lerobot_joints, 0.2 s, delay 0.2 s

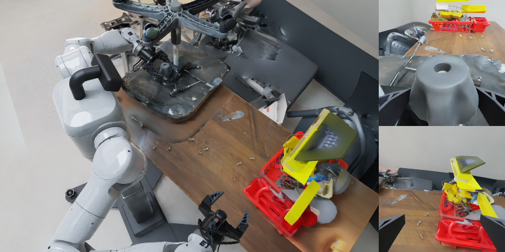R joints 18 64 -20 -123 55 8 51, 258 -420 331, 89 36 -29, 38 -92 2, 90. L joints 85 -29 -74 -57 -46 -20 -77, 394 372 143, 43 -82 -37, -89 -46 0, 83. Camera 6 -584 1216, 26 47 -84, 88 -48 0
{"right_j1.pos": 17.6, "right_j2.pos": 64.0, "right_j3.pos": -19.7, "right_j4.pos": -122.5, "right_j5.pos": 55.0, "right_j6.pos": 8.4, "right_j7.pos": 50.7, "right_grip.pos": 100, "left_j1.pos": 84.5, "left_j2.pos": -29.2, "left_j3.pos": -74.1, "left_j4.pos": -57.0, "left_j5.pos": -46.1, "left_j6.pos": -20.1, "left_j7.pos": -77.3, "left_grip.pos": 92}

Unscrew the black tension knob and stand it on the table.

{"right_j1.pos": 17.6, "right_j2.pos": 64.0, "right_j3.pos": -19.7, "right_j4.pos": -122.5, "right_j5.pos": 55.0, "right_j6.pos": 8.4, "right_j7.pos": 50.7, "right_grip.pos": 100, "left_j1.pos": 84.2, "left_j2.pos": -30.0, "left_j3.pos": -73.2, "left_j4.pos": -58.9, "left_j5.pos": -45.0, "left_j6.pos": -19.2, "left_j7.pos": -75.0, "left_grip.pos": 50}
